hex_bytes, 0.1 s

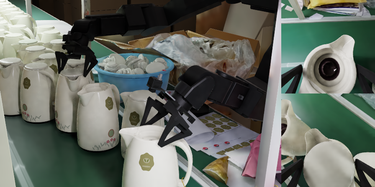R -239 444 1390, -20 79 -58, -94 1 34, 96. L 31 440 898, -66 70 -28, -40 -1 92, 99. Camera 664, 0 35 94, 100 0 0

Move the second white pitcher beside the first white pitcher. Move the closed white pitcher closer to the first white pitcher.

7E57E27E97827FC88C7327DC8207E087A7F17B969D
